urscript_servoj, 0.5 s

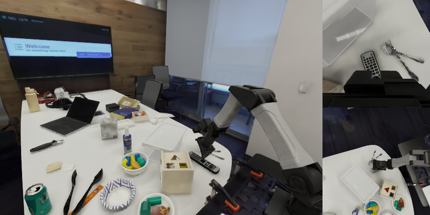R joints -21 138 74 2 0 0, 419 -163 43, 43 -16 -89, -36 -93 -1, 0. Camera 45 503 609, 71 -62 -34, -65 -76 3
servoj([-0.3740, 2.4090, 1.2869, 0.0293, -0.0052, -0.0007])
rq_move(255)

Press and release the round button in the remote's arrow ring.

servoj([-0.3721, 2.4357, 1.2872, 0.0295, -0.0016, -0.0004])
